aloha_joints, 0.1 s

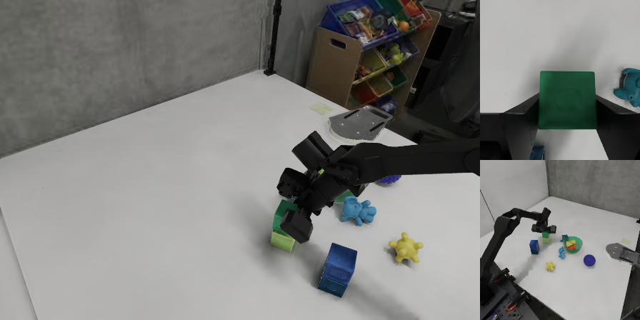R joints 6 149 113 -28 -9 -17, 577 84 96, 42 19 -89, 41 -91 -1, 48. Camera 299 490 675, 57 -51 -65, -65 -76 2
[0.100, 2.594, 1.967, -0.489, -0.151, -0.288, 0.55]

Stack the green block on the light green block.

[0.104, 2.613, 1.971, -0.477, -0.142, -0.280, 0.51]
